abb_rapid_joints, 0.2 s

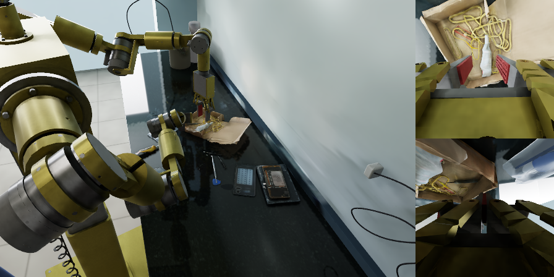R joints -66 115 -162 57 -4 -33 23, 507 240 54, 43 72 -55, -86 50 -1, 0. L joints -150 -104 139 -40 -36 93 -49, 582 188 69, -2 -1 -100, 13 -99 1, 44. Camera 18 -757 794, 42 67 -61, 85 -53 0
T_ROB_R: MoveAbsJ [-65.9,114.7,-161.6,57.1,-4.2,-33.4,23.1], vmax, fine, tool0;
T_ROB_R: g_MoveTo 0.0;
T_ROB_L: MoveAbsJ [-149.9,-104.3,139.3,-40.4,-36.3,93.2,-49.3], vmax, fine, tool0;
T_ROB_L: g_MoveTo 44.0;

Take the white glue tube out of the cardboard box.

T_ROB_R: g_MoveTo 0.5;
T_ROB_L: MoveAbsJ [-151.7,-106.8,139.3,-35.2,-36.3,91.4,-48.7], vmax, fine, tool0;
T_ROB_L: g_MoveTo 45.2;
